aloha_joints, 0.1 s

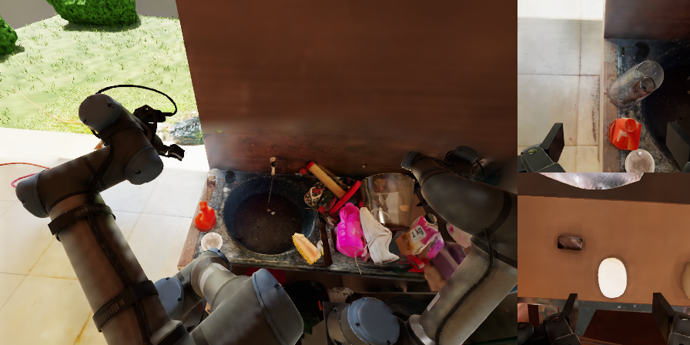R joints -117 -122 -85 -63 93 -302, 543 -707 85, 1 5 -100, -100 -7 -1, 66. L joints -44 -54 -110 -85 69 40, 378 365 421, 48 -2 -88, 1 -100 3, 87. Camera -121 25 931, 67 4 -74, 8 -100 2
[-0.772, -0.949, -1.926, -1.481, 1.209, 0.701, 0.99, -2.043, -2.133, -1.489, -1.108, 1.622, -5.267, 0.76]

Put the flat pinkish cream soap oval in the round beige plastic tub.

[-0.772, -0.949, -1.926, -1.481, 1.209, 0.701, 1.00, -2.035, -2.146, -1.533, -1.054, 1.621, -5.288, 0.76]
